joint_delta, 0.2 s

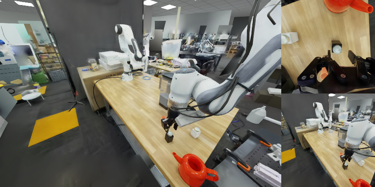R joints 15 24 25 -130 -19 151 58, 399 350 101, -1 0 -100, 9 100 0, 54. Camera 158 660 545, 78 -38 -50, -44 -90 0

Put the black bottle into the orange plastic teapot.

R502500497501497498504499
